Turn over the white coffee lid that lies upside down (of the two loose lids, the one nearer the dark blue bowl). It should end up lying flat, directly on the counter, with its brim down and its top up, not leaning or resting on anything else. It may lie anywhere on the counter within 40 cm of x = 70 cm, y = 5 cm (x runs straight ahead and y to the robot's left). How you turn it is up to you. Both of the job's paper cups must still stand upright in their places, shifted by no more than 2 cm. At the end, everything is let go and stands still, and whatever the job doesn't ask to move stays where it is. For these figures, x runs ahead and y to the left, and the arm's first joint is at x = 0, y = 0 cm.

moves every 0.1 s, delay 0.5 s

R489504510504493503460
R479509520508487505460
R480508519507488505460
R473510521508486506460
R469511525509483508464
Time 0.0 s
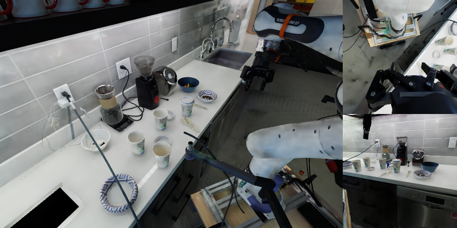C540 R598609423487595473402484489085e618549324

R475509520508486507473
R471510521508485508482
R468510524510483509492
R473508519508486507500
R470509519508485507500
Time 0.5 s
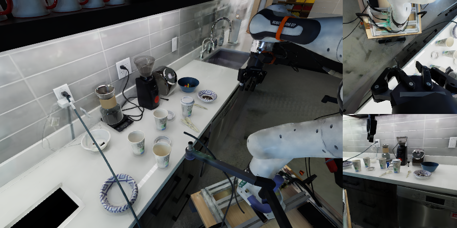C540 R592612429486597479405481475049e620548326

R466509521510483508500
R472507518508486507500
R469509518509485508500
R465510520510483508500
R471508517508486507500
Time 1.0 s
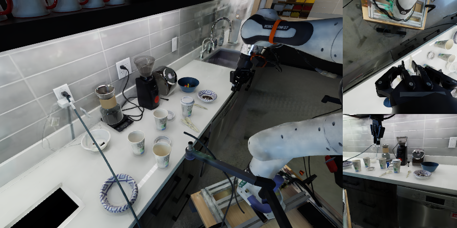C540 R583615436483598486413479457027e622547329

R467510516508485507500
R463510518510483508500
R469509515508486507500
R466510515509485507500
R463511516510483507500
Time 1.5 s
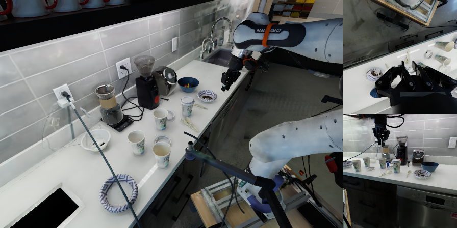C540 R571619443478597494426479436027e623546333

R469509514509486507500
R466511513510485506500
R463512514511483507500
R468510511509486506500
R465513511510485506500
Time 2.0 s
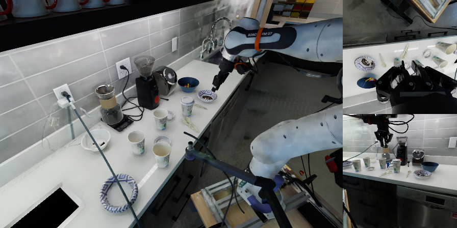C540 R560622448473596499439482423027e623545338

R463514512512484506500
R468512510510486505500
R466515509511485504500
R463517510512484504500
R469514509510486504500
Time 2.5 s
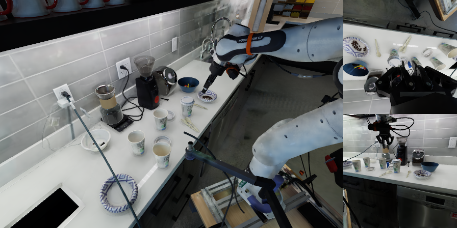C540 R547627452467594506458490410027e623543344

R467518508511485503500
R466520508513484503500
R471517507511487503500
R470521505513486502500
R469524505515485501500
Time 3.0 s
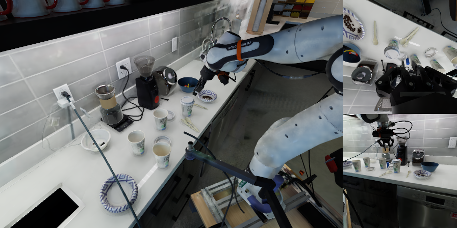C540 R535631455462592511474501403027e620542349

R475520504512488501500
R475525503513487499500
R475529504515485498500
R481522504513488498500
R482528502514488497500
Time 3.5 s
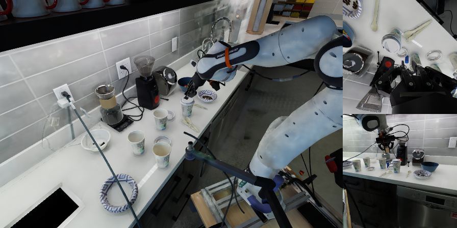C540 R522639456457589517494516401027e615541357

R482531502516487495500
R484536500519485493500
R487539499519485491500
R492529501515489493500
R497526502514491492500
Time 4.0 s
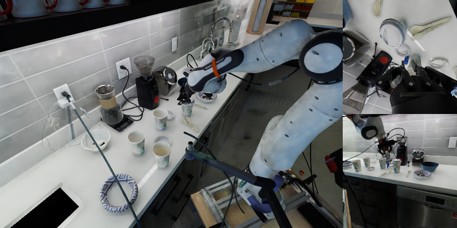C540 R512649456455586523511531406027e607540364

R499521503514492492500
R501519503513492493500
R501515502510494494500
R501512501509494495500
R501509501508494495500
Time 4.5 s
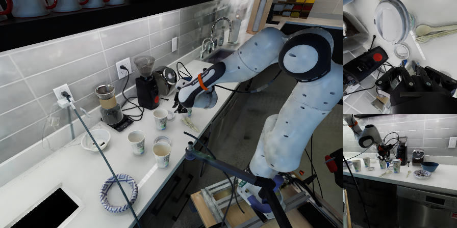C540 R507662453458585532530547417027e595541369

R502508500508494495500
R502507500508495495500
R502507500508495496500
R502507500507496496500
R503507501507497496500
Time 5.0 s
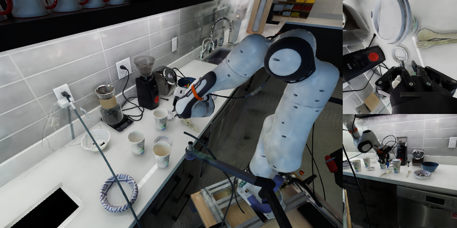C540 R507669453462584539540553425027e587543371

R502504501505497497500
R501501502504499498500
R502498503
R501496504
R500496505
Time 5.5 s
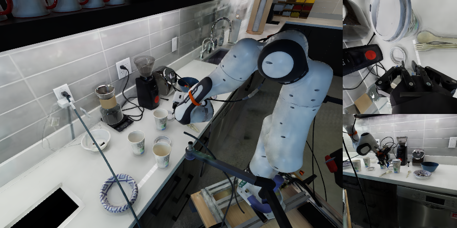C540 R508672452464583543548556432027e583544372

R500496505
R500496505
R499498503
R498498502
R498499501
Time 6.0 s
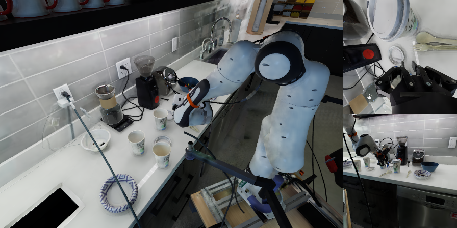C540 R508674452466583544550556434027e581545372

hold
hold
hold
hold
hold
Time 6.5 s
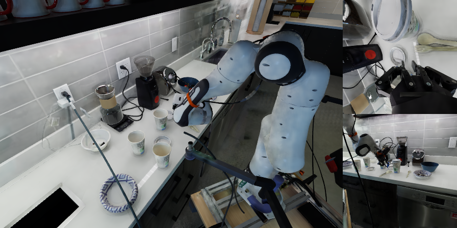C540 R508673453465582546550557435027e580545372

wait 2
R495506505
R489512510
R486519514500501501500
R485524516
R489521512
R490520509
R489517507
R490512504
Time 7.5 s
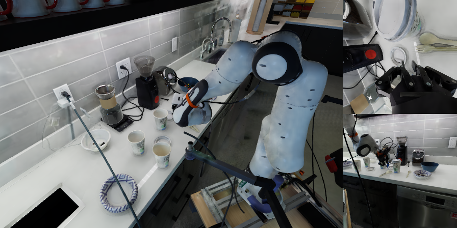C540 R507673454465582546550557435027e579545372

R492510503
R493508503
R493508502
R494508501
R495508499
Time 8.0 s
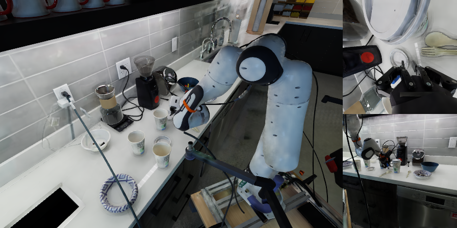C540 R504681459466582547550558435027e572550379

R496508498
R497510497
R498511496
R498513496497501500494
R498515495497501500494
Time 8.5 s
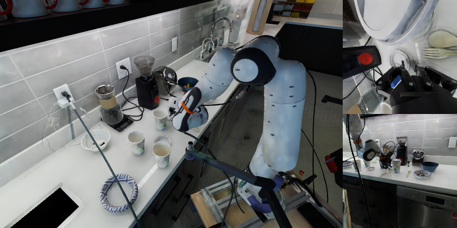C540 R503683461466582547550558435027e569552381

R499516495497501500487
R499516495497500500492
R499516494497500500480
R499514495497500500486
R499513494497500500488
